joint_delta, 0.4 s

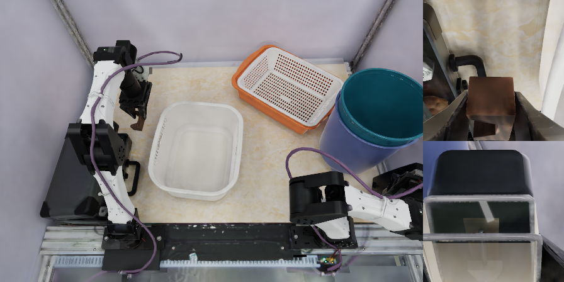R joints -97 53 29 -17 -72 -39, 132 -527 180, 91 -34 -22, -35 -94 -1, 63. L joints -2 116 120 -87 4 7, 372 287 193, 10 -7 -99, -17 -98 5, 31. Camera -164 14 968, 48 3 -88, 0 -100 -4

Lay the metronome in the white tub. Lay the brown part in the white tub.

R499499491512492508460 L444394461472517470469
